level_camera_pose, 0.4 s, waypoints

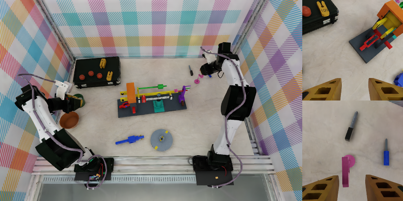R 315 815 680, -22 85 49, 90 -2 44, 29. L -357 721 418, 54 64 55, 82 -26 -51, 29. Camera 960, -1 87 50, 100 1 0
R579704420478585549590498544029 L411680355554564555582474449029

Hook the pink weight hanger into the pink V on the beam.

R577708419478586545589499545030 L411680355554564555582474449030
